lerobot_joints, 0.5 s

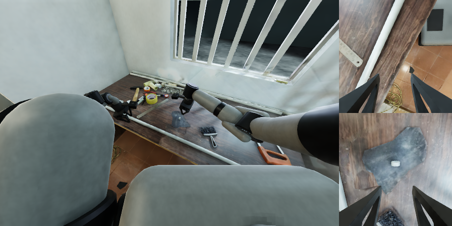R joints -35 8 -41 -81 -37 67 -73, 587 -44 104, 9 15 -99, 89 -45 2, 49. L joints -28 63 -30 -92 -3 2 -73, 508 310 117, 1 -34 -94, -100 2 -1, 50. Torso joints 616. Base. Camera 63 58 622, 70 0 -72, 0 -100 0
{"right_j1.pos": -35.5, "right_j2.pos": 8.5, "right_j3.pos": -40.7, "right_j4.pos": -80.6, "right_j5.pos": -37.2, "right_j6.pos": 66.7, "right_j7.pos": -73.2, "right_grip.pos": 54, "left_j1.pos": -28.1, "left_j2.pos": 62.8, "left_j3.pos": -30.4, "left_j4.pos": -92.3, "left_j5.pos": -3.2, "left_j6.pos": 2.2, "left_j7.pos": -72.8, "left_grip.pos": 55, "t1.pos": 616.2, "forward.pos": 0.0, "left.pos": 0.0, "turn_left.pos": 0.0}

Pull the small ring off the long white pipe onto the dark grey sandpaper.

{"right_j1.pos": -35.4, "right_j2.pos": 8.5, "right_j3.pos": -40.9, "right_j4.pos": -80.6, "right_j5.pos": -37.2, "right_j6.pos": 66.9, "right_j7.pos": -73.2, "right_grip.pos": 56, "left_j1.pos": -28.1, "left_j2.pos": 62.8, "left_j3.pos": -30.4, "left_j4.pos": -92.3, "left_j5.pos": -3.2, "left_j6.pos": 2.2, "left_j7.pos": -72.8, "left_grip.pos": 56, "t1.pos": 616.2, "forward.pos": -0.1, "left.pos": 0.0, "turn_left.pos": 0.0}
